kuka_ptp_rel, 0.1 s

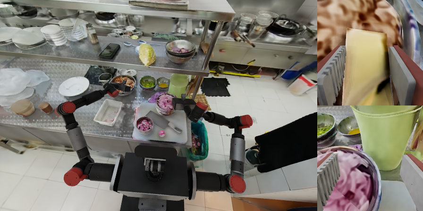R joints 9 76 30 -106 43 102 72, 510 -134 225, 88 14 -45, 10 -99 -11, 50. L joints -44 68 56 -79 -120 26 -25, 700 307 100, 70 -20 -69, -27 -96 0, 34. Camera -120 -6 920, 62 2 -79, 7 -100 3

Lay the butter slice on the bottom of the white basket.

L: PTP_REL {A1 -0.12, A2 -0.06, A3 -0.25, A4 0.21, A5 -0.12, A6 0.27, A7 0.21}
L: GRIP(31.2)
